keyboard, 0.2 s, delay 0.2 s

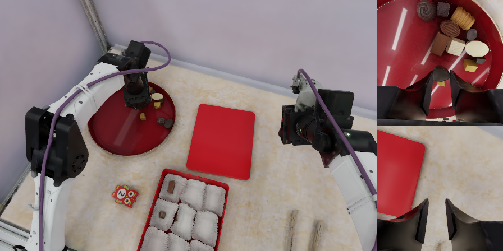R 277 614 301, -5 76 65, 100 0 8, 32. L -169 708 452, -6 94 34, 98 -1 19, 31. Camera 750, 0 89 46, 100 0 0

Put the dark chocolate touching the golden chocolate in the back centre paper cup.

L> d14 r20 s25 i1 e2 x31
